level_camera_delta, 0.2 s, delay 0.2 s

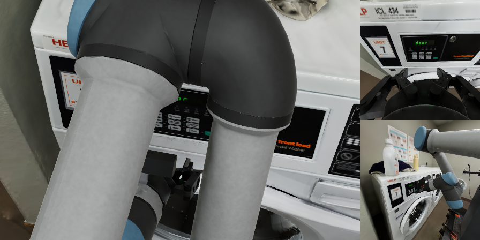R -45 898 451, 17 61 77, 98 -1 -21, 85. Camera 782, -1 86 51, 100 1 0

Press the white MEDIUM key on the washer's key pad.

R500501497499500500499
